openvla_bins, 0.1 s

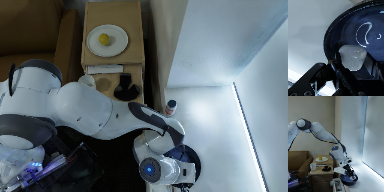R 180 323 889, 47 32 82, -55 -62 56, 44. Camera 1052, 1 -45 -89

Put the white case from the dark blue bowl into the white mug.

116 114 125 125 123 125 11
